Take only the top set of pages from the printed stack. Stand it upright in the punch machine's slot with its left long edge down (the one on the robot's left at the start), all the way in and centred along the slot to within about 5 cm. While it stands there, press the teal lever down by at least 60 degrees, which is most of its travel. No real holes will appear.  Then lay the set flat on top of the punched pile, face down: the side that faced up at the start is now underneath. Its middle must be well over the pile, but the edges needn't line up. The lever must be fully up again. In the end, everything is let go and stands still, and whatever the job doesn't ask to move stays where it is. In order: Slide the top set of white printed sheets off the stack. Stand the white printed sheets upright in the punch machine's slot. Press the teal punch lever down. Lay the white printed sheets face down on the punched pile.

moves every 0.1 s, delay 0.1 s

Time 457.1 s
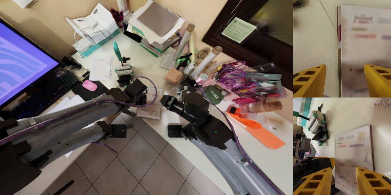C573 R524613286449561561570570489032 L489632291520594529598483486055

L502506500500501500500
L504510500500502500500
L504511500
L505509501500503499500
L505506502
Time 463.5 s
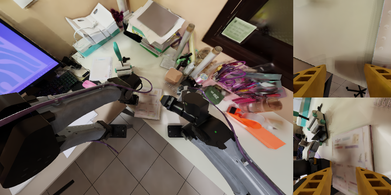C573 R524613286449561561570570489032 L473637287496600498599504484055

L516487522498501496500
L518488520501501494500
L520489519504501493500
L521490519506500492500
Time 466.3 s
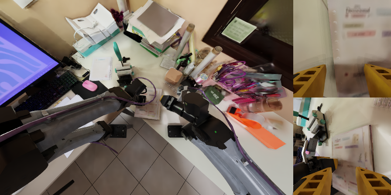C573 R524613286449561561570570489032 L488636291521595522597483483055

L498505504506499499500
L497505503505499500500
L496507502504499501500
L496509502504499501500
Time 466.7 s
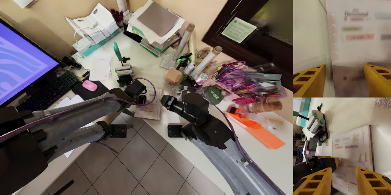C573 R524613286449561561570570489032 L489637291523594525597481483055

L495510501503499501500
L495509501503499502500
L495507501503500502500
L495505501503500502500
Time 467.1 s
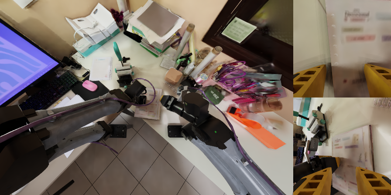C573 R524613286449561561570570489032 L489638291523594525597481483055

L495505500502500502500
L494506500502500502500
L494505499502500503500
L495504499501500503500
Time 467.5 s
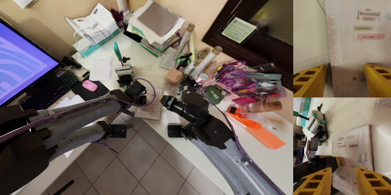C573 R524613286449561561570570489032 L489638292524593527597480483055

L494503499
L494504499
L494504498
L494503498
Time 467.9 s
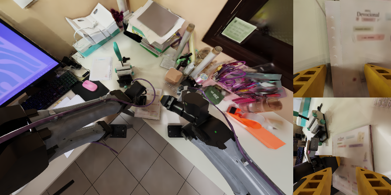C573 R524613286449561561570570489032 L489638292524593528597481483055

L494503498
L494503498
L492503498
L489503498
L487503497
L485503496
L485503496499500503500
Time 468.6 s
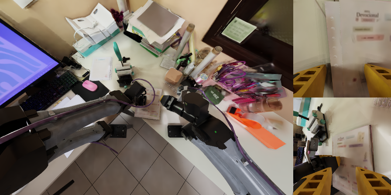C573 R524613286449561561570570489032 L489638292525592529596480482055

L486503496498500503500
L488503496498500503500
L489503495497500504500
L489503495497500504500
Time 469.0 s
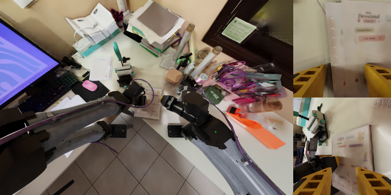C573 R524613286449561561570570489032 L488638293525592530596480482055

L489503495497499504500
L490503495497499503500
L491503495497500503500
L493503494497500503500
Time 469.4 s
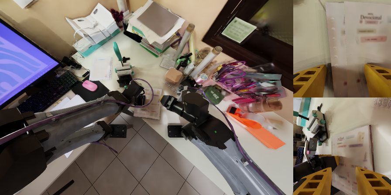C573 R524613286449561561570570489032 L487638293524592530596480482055

L495503494497500503500
L496503494498500502500
L497502495
L497503495
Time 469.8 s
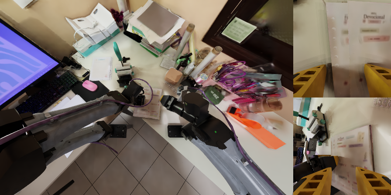C573 R524613286449561561570570489032 L486638293523593530597481483055

L498503496
L499503496
L499502496
L499502496
L499502497
L499502497
L499502497
L499502497
L499502498
L499502498
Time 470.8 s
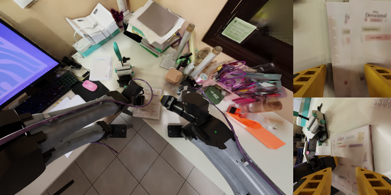C573 R524613286449561561570570489032 L486638292522593529597482483055

L499502498
L499502498
L499502498
L499502498
L499502498
L499496499
L499489500498500501500
L494488501493501505500
L492486503489502507500
L492487508487502508500
L496487512488502506500
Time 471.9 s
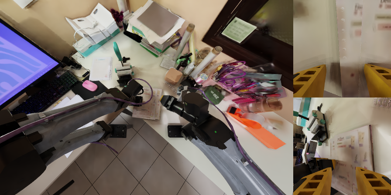C573 R524613286449561561570570489032 L479637289509599514599493486055

L501488514491503503500
L507488514496503499500
L511488518498503497500
L513487522499502496500
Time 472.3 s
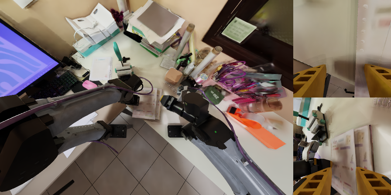C573 R524613286449561561570570489032 L474638286498600501599502485055

L514486527499502496500
L513487527499502496500
L515488526502502495500
L518489525504501493500
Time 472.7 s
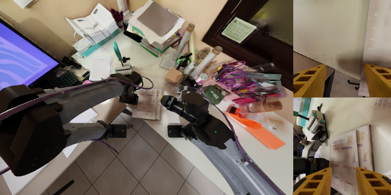C573 R524613286449561561570570489032 L472637287492599492598507483055

L520490525507501491500
L521491526508500490500
L522491528509500490500
L522491528509500490500
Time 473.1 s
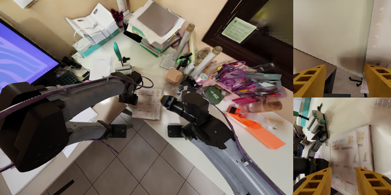C573 R524613286449561561570570489032 L471636286491599490598507482055

L521492526508500491500
L516496520507500492500
L512499515506500494500
L508500511504500496500
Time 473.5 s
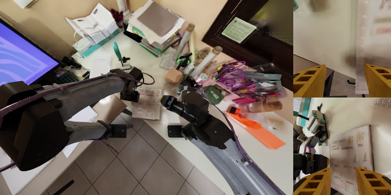C573 R524613286449561561570570489032 L475634291497600495598502483055

L506500508503500497500
L504500505
L502500503
hold
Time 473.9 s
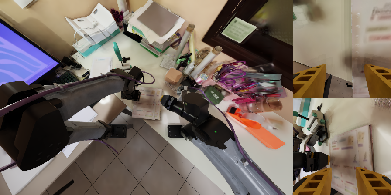C573 R524613286449561561570570489032 L477635293500600497598500483055

hold
hold
hold
L508503496499500493500
L517506493497500485500
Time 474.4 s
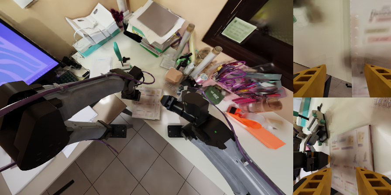C573 R524613286449561561570570489032 L477635293501600497598499483055

L522508491497500481500
L522510488496500481500
L520506488497500486500
L518502491499500491500
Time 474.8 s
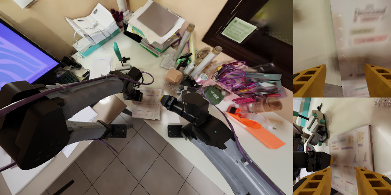C573 R524613286449561561570570489032 L483637291516598493597483484055

L516501493500500495500
L515501491499500497500
L513502491
L510502492
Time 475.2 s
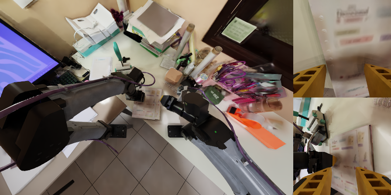C573 R524613286449561561570570489032 L487637290520598494596479483055

L507502494
L505502495
L501501496499499501500
L498500496500499502500
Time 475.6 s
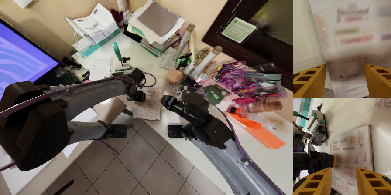C573 R524613286449561561570570489032 L488637290520598494596479484055

L489497498500499506500
L482496499501499509500
L479495500502500511500
L478494499501500512500
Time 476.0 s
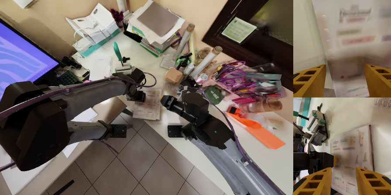C573 R524613286449561561570570489032 L486637290518598495597482484055

L477493499501500512500
L478493499501500511500
L478494498501500511500
L478494498501501511500
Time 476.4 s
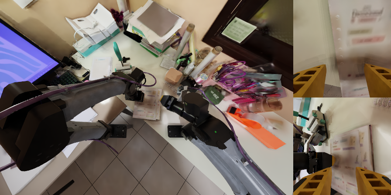C573 R524613286449561561570570489032 L483636291511599496598489484055

L479493498501501511500
L479492499501501510500
L482493498501501508500
L485493497500500507500
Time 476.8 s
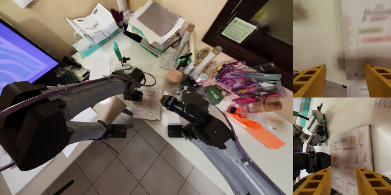C573 R524613286449561561570570489032 L480636291505600497598495484055

L488494497500501506500
L489494497500501505500
L489494497500501504500
L490494496500500504500
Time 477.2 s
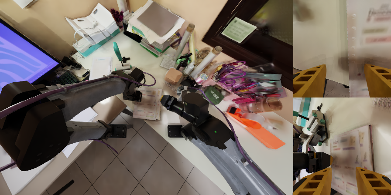C573 R524613286449561561570570489032 L479636291502600497599497483055

L491494497500500504500
L494495498
L497496500
L499498500
